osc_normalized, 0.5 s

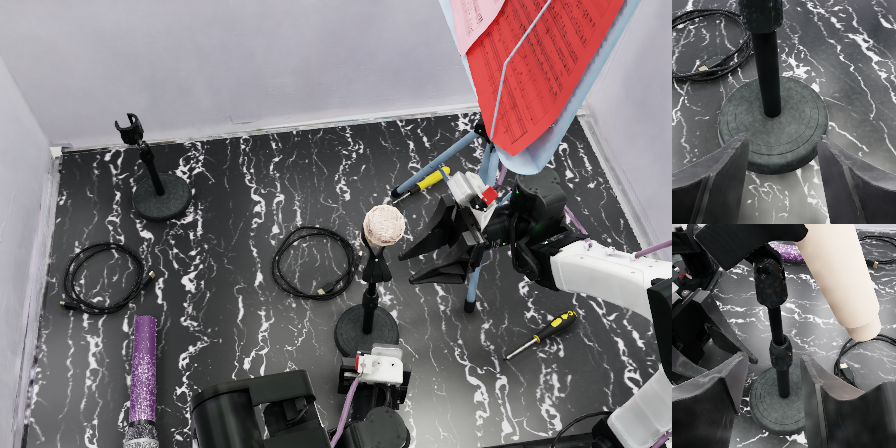R 277 -41 208, -16 99 -2, 99 16 -3, 36. L 204 23 66, 97 -23 -8, -23 -97 -2, 49. Camera -176 141 991, 56 -8 -82, -14 -99 1

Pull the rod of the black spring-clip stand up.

done
